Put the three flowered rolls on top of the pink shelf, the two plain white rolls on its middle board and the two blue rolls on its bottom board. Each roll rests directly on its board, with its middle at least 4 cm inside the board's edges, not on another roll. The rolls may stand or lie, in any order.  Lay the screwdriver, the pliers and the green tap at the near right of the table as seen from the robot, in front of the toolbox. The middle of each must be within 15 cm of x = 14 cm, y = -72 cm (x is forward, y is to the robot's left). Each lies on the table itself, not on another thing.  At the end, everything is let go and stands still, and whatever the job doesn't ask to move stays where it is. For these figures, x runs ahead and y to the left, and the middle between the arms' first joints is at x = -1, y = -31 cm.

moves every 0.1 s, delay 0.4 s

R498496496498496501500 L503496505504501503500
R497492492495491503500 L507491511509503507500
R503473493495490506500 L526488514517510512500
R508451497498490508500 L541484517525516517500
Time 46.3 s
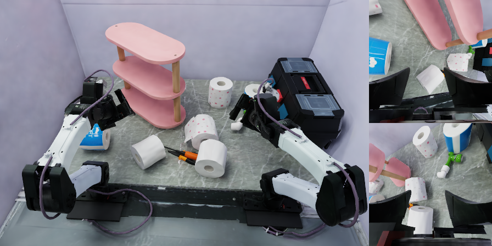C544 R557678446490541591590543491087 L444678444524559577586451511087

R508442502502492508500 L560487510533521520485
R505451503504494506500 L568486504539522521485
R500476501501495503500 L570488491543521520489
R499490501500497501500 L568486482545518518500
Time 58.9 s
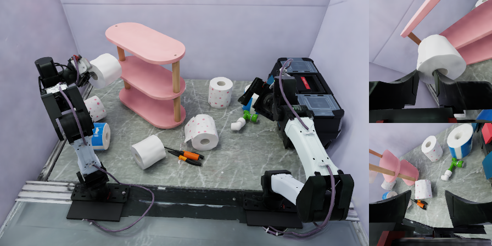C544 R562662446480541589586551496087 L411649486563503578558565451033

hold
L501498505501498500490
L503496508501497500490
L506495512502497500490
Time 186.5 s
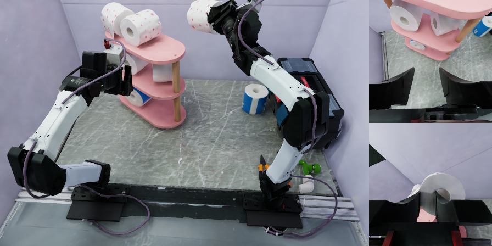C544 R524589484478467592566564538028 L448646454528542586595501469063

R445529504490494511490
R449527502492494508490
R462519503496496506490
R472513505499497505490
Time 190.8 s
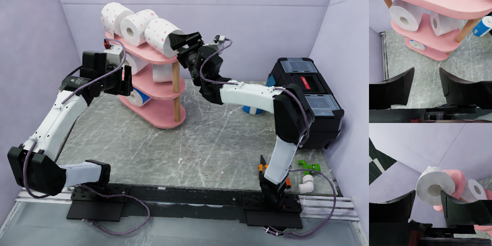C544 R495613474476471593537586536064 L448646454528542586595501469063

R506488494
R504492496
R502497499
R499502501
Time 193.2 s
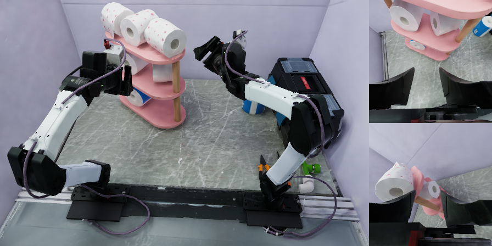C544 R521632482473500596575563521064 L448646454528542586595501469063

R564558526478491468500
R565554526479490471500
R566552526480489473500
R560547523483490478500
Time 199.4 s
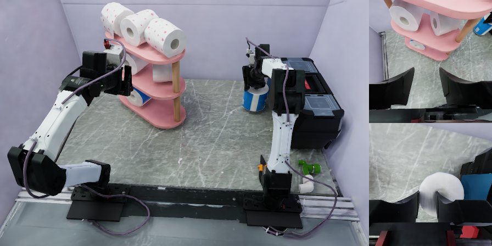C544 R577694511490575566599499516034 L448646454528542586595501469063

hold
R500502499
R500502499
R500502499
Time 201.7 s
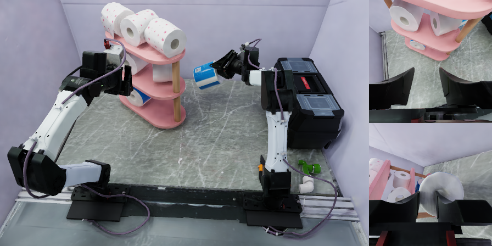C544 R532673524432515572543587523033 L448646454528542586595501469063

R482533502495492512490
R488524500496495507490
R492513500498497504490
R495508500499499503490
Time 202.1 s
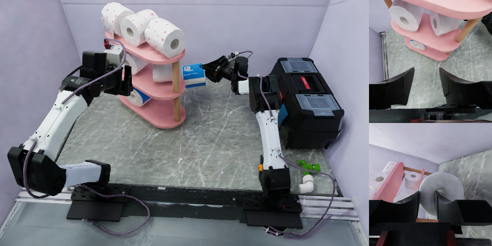C544 R521679530422496562513596523033 L448646454528542586595501469063

R496510501
R496513501
R496514501
R496515501
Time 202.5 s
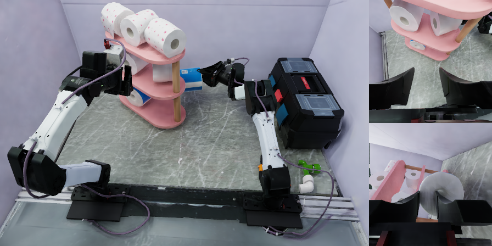C544 R518683530419492558505598521033 L448646454528542586595501469063

R497515501
R498511501
R500503501
R501497501
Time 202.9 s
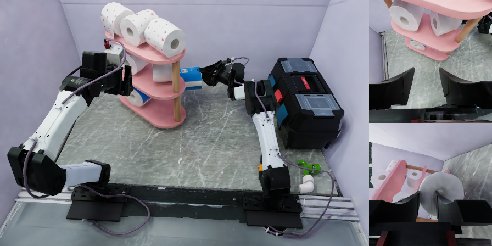C544 R518683530419490558504597522033 L448646454528542586595501469063

R501495501
R501495501
R501496501
R501495501
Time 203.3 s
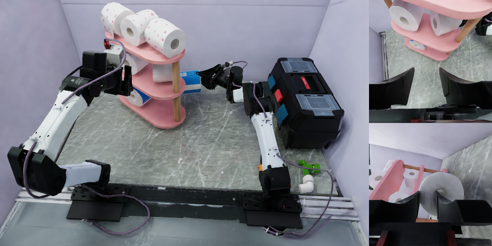C544 R517687530419492558504598519033 L448646454528542586595501469063

R501496501
R501496501
R501496501
R501496501
R497496497501499500490
R493496493502497499490
R488496489502496499490
R484496485502495499490
R481496481502494499490
R481496478502494499490
R482496477502495498490
R484492477502495498490
R486488479503495499490
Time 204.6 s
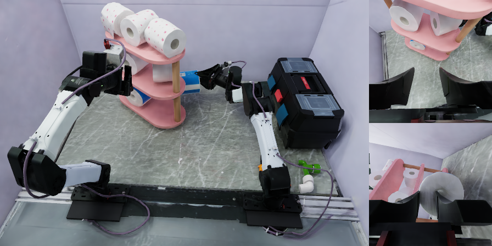C544 R514687529418492557503598519033 L448646454528542586595501469063

R488486481504496499490
R492487485504497499490
R496491488503497499490
R498492491503498499490
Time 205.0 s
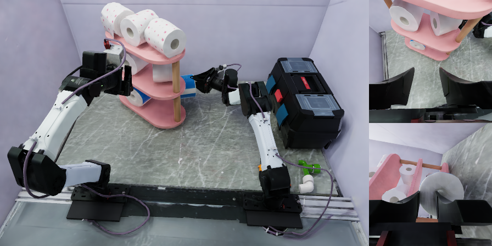C544 R509690525416494554504598517033 L448646454528542586595501469063

R499492492502498499490
R499492492502498499490
R499492492503498499490
R499492493502498499490
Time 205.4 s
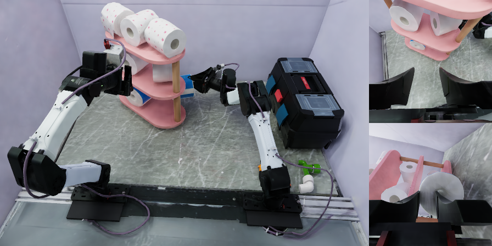C544 R507688522415493552503598518033 L448646454528542586595501469063

R499494494
R499497496
R499501498
R499504499
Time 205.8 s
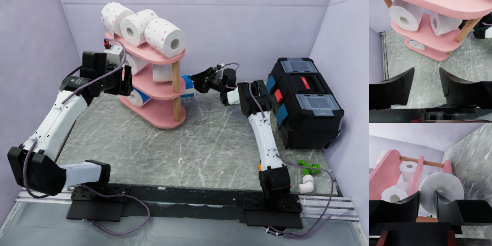C544 R507688522415493552504598519033 L448646454528542586595501469063

R499505500
R499504500
R500504500
R500504500
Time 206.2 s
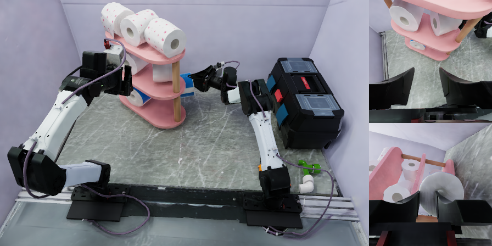C544 R507685520414492551504598521033 L448646454528542586595501469063

R500504501
R500503501
R500503501
R500503501
R494503494501500500490
R488503488502499500490
R479504478502497499490
R473500473503496499490
R471492471505496499490
R470492471504496499490
R473495474504498499490
R477498477503500500490
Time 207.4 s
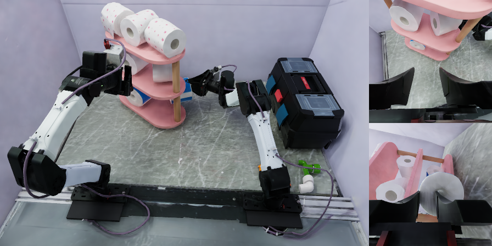C544 R503689516413494548504598519033 L448646454528542586595501469063

R485503484
R490509489501502500490
R496509495
R499510498498502499490
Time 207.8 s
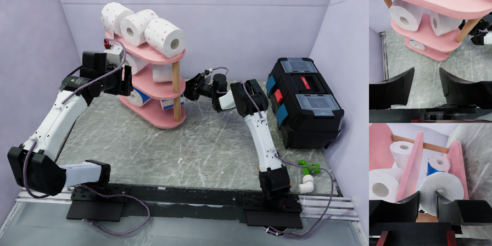C544 R493689506410494542504598521033 L448646454528542586595501469063

R500509500498501498532
R500509500497501498532
R500509500497501498530
R500509500497501498500
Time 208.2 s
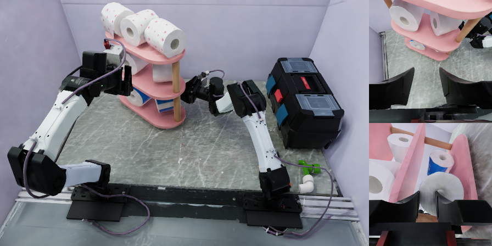C544 R490689502410492542503597524033 L448646454528542586595501469063

R500508500497501498500
R499506501
R500504501
R500501502
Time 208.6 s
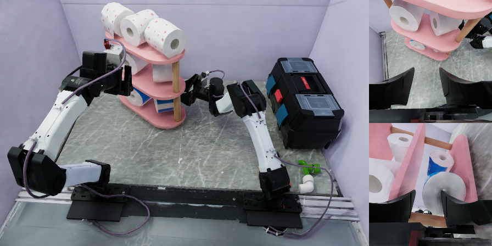C544 R490690501410492542503597524064 L448646454528542586595501469063

R501500501
hold
R501498501
R501498501
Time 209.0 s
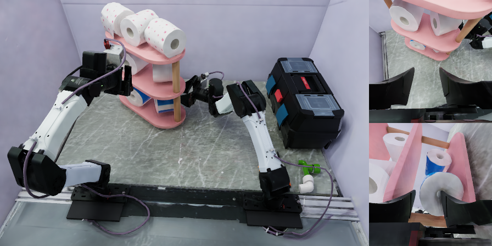C544 R489691501410495543504598521064 L448646454528542586595501469063

R501498501
R501498501
R501498501
R501498501
R501498500
R504497499
R508496497500501500500
R513498497499502500500
R518500498498503499500
R521500502498504499500
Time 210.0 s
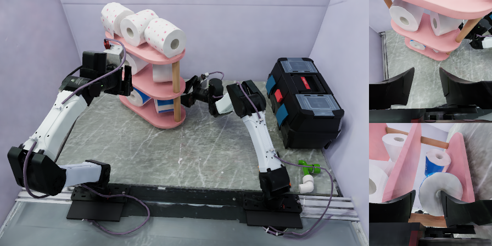C544 R489692501410495543505598521064 L448646454528542586595501469063

R523501504498504500500
R517501504499503500500
R510502503
R504503501
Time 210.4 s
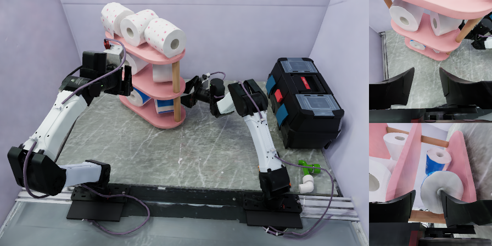C544 R492691500410497544506598519064 L448646454528542586595501469063

R502502500
R502502500
R502502500
R502502500
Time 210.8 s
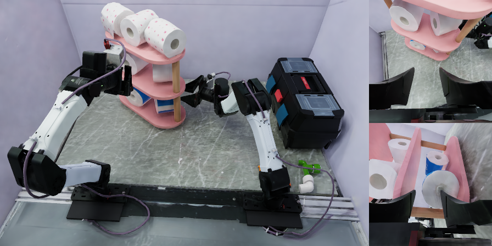C544 R496691501412498547507598518064 L448646454528542586595501469063

R502502500
R502501500
hold
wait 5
R507502498499498500500
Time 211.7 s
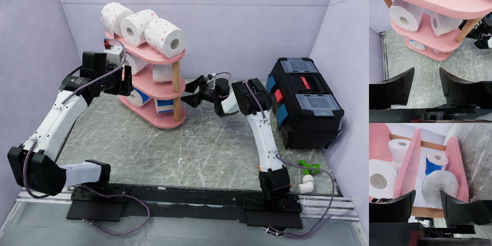C544 R497691501412497547507598518064 L448646454528542586595501469063

R514502496500496500500
R535499499499496499500
R553495502499496499500
R562488505499498500500
R563481506
R545482503501499500500
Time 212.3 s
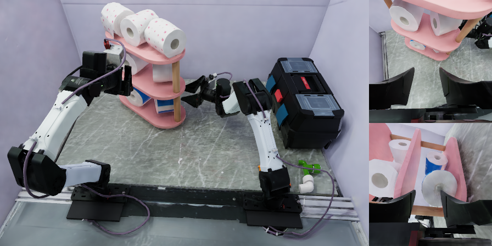C544 R499691501412498547507598518064 L448646454528542586595501469063

R528487500500498500500
R510494496
R499499494498496500500
R496500495498497500500
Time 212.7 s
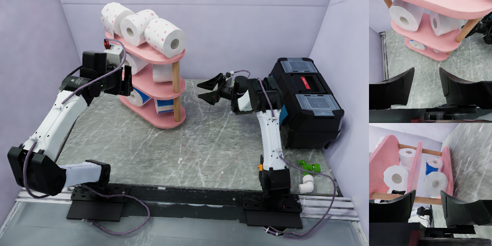C544 R520689505413497550507598518064 L448646454528542586595501469063

R495500496498498500500
R495500497
R495499497
R496499498
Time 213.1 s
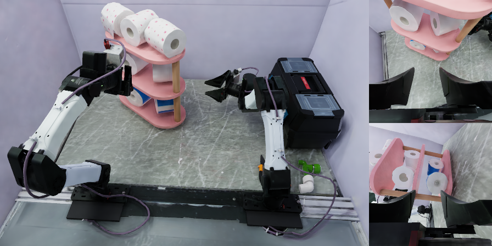C544 R526686505413496549507598520064 L448646454528542586595501469063

R497499498
R497499498
R497500498
R497500499
hold
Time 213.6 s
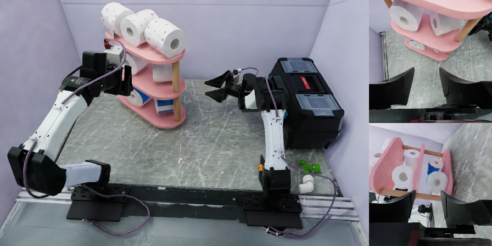C544 R526687505413497549507598519064 L448646454528542586595501469063

hold
hold
hold
hold
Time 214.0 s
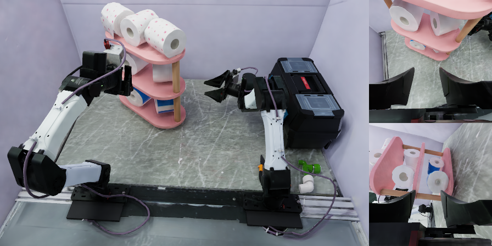C544 R525686505412497548507598518064 L448646454528542586595501469063

hold
hold
hold
hold
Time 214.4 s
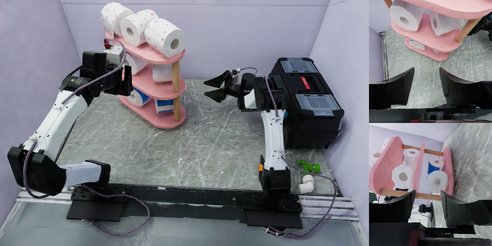C544 R525686504412497548507598518064 L448646454528542586595501469063

hold
hold
hold
hold
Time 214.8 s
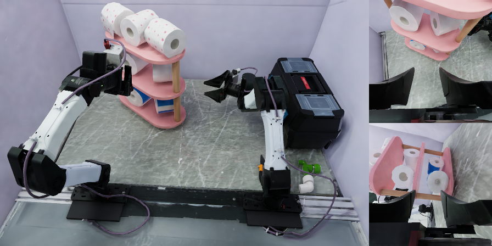C544 R525686504412497548507598518064 L448646454528542586595501469063

hold
hold
hold
hold
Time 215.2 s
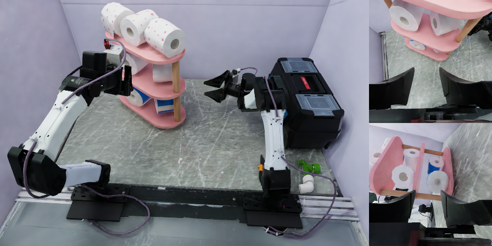C544 R525686504412497548507598518064 L448646454528542586595501469063

done
